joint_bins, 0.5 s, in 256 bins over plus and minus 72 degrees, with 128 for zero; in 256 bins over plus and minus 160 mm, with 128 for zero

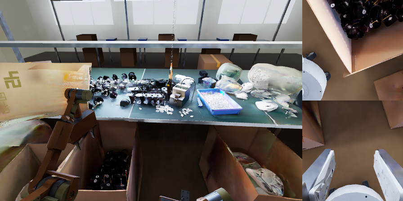R joints 139 -113 -108 -110 -32 117 36, 490 -102 113, 43 -10 -90, -24 -97 -1, 29. L joints 4 96 -103 -65 10 125 -75, 774 353 147, 0 1 -100, 91 -42 0, 84. Base. Camera 248 -1 713, 86 2 -52, 2 -100 -1

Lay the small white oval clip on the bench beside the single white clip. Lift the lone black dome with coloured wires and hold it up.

128 128 128 128 128 128 128 87 128 128 128 128 128 128 128 254 147 121 129
